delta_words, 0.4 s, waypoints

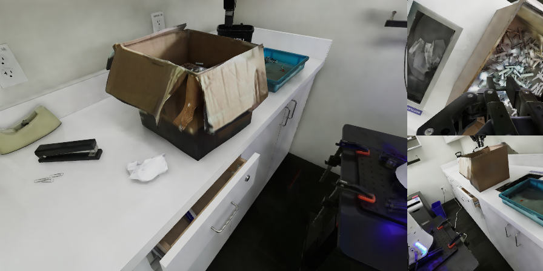R 70 128 645, 0 100 0, -19 0 -98, 20. Camera 439, -1 64 76, 100 1 0

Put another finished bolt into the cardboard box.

R left 59 down 26 near 49 tipaway 0 close 20
